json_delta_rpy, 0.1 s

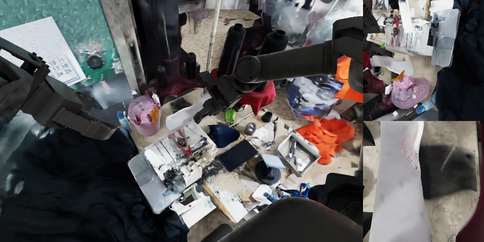R 487 -270 45, 23 16 -96, 3 -99 -16, 91. L 449 80 367, 9 -44 -90, 98 21 0, 88. Camera 165 53 699, 47 -30 -83, -53 -85 0

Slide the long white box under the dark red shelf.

{"right": {"position": {"x": 0.3, "y": 1.8, "z": -5.7}, "rotation": {"roll": 0.6, "pitch": 0.0, "yaw": -0.2}}, "left": {"grip": 0.94}}
